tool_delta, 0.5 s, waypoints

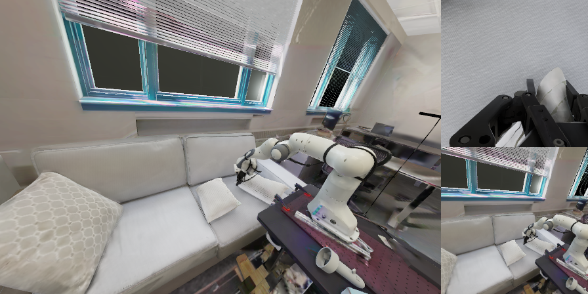R 300 917 1086, -25 97 -5, 4 7 100, 34. Camera 946, 6 44 90, 99 -14 0

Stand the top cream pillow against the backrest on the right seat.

R518493418502533497466
